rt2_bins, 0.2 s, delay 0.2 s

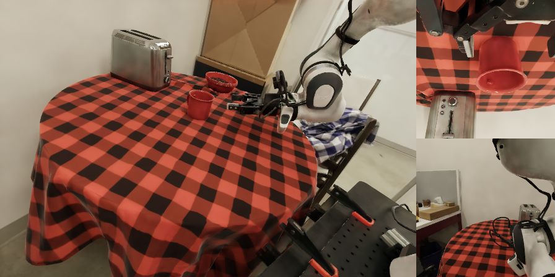R 602 -92 88, 77 59 -23, -60 80 1, 88. Camera 168 407 345, 59 -60 -54, -59 -77 22

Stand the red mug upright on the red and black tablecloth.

1 128 128 128 128 128 128 0
